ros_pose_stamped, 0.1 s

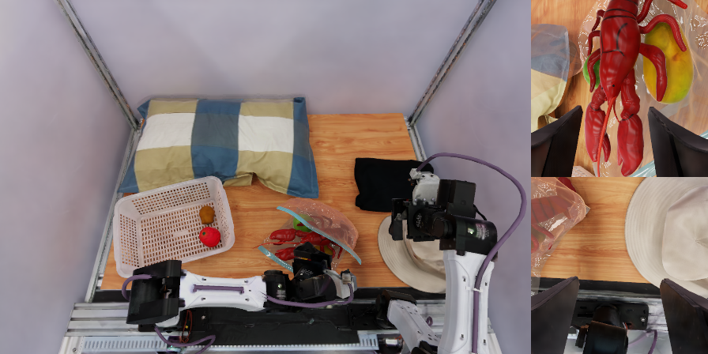R 188 -330 237, 52 3 -85, 5 -100 -1, 75. L 149 -91 139, 66 -52 -54, -70 -15 -70, 57. Camera -87 32 985, 50 0 -87, -1 -100 -1
right_pose: {position: {x: 0.1882, y: -0.3298, z: 0.2372}, orientation: {x: -0.963, y: -0.024, z: -0.270, w: 0.011}}
right_gripper: {position: 0.0752}
left_pose: {position: {x: 0.1486, y: -0.0908, z: 0.1393}, orientation: {x: -0.596, y: 0.646, z: -0.471, w: 0.078}}
left_gripper: {position: 0.0575}

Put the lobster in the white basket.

right_pose: {position: {x: 0.1882, y: -0.3298, z: 0.2371}, orientation: {x: -0.963, y: -0.024, z: -0.269, w: 0.011}}
right_gripper: {position: 0.0762}
left_pose: {position: {x: 0.1563, y: -0.1050, z: 0.1358}, orientation: {x: -0.543, y: 0.697, z: -0.460, w: 0.093}}
left_gripper: {position: 0.0573}
